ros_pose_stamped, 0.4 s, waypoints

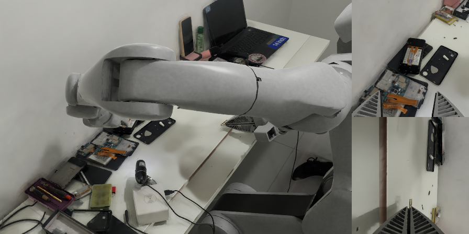R 348 -198 39, 89 2 -45, 45 1 89, 1. L 584 152 178, 34 -54 -77, -85 -52 -1, 79. Camera -79 780 926, 43 -64 -63, -83 -55 -1
right_pose: {position: {x: 0.3483, y: -0.1983, z: 0.0387}, orientation: {x: 0.594, y: 0.609, z: 0.374, w: 0.370}}
right_gripper: {position: 0.0007}
left_pose: {position: {x: 0.5841, y: 0.1523, z: 0.1780}, orientation: {x: 0.820, y: -0.460, z: 0.299, w: 0.164}}
left_gripper: {position: 0.0793}

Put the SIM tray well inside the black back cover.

right_pose: {position: {x: 0.4937, y: -0.1098, z: 0.0528}, orientation: {x: 0.547, y: 0.700, z: 0.357, w: 0.288}}
right_gripper: {position: 0.0000}
left_pose: {position: {x: 0.5841, y: 0.1524, z: 0.1780}, orientation: {x: 0.820, y: -0.460, z: 0.299, w: 0.164}}
left_gripper: {position: 0.0804}
